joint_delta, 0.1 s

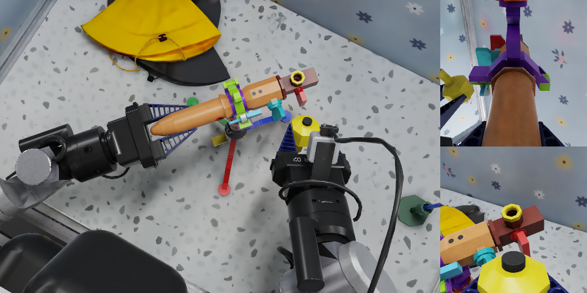R joints -39 -72 14 -141 -55 63 -42, 437 -126 387, 75 45 -48, 47 -88 -9, 46. L joints 13 30 -15 -128 112 18 -2, 373 65 306, 74 -67 6, 67 74 1, 40. Camera 191 -101 1317, 16 9 -98, 48 -87 0

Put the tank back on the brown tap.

R517551512520599433477454 L500500500500500500500460
